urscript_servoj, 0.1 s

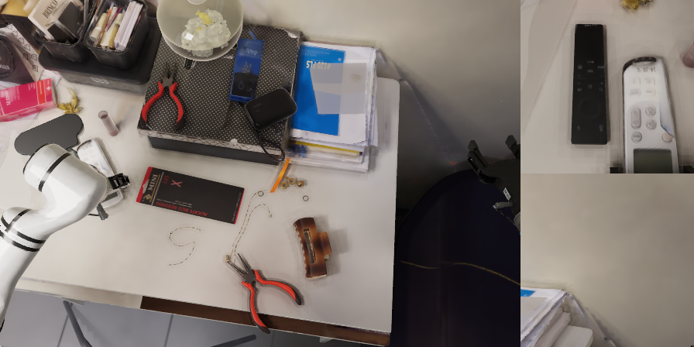R joints 10 117 -54 -84 -110 -52 120, 523 -319 125, 92 26 -29, 27 -96 -1, 62. L joints -32 -87 98 93 142 99 -241, 391 351 22, 25 18 -95, 57 -82 -1, 62. Camera 121 27 889, 37 5 -93, 13 -99 0
servoj([0.1803, 2.0500, -0.9354, -1.4666, -1.9274, -0.9047, 2.0909]) # right
rq_move(0) # right
servoj([-0.5606, -1.5201, 1.7084, 1.6181, 2.4756, 1.7212, -4.2097]) # left
rq_move(2) # left

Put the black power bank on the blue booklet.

servoj([-0.5865, -1.4915, 1.6691, 1.7023, 2.4290, 1.8230, -4.2436]) # left
rq_move(0) # left
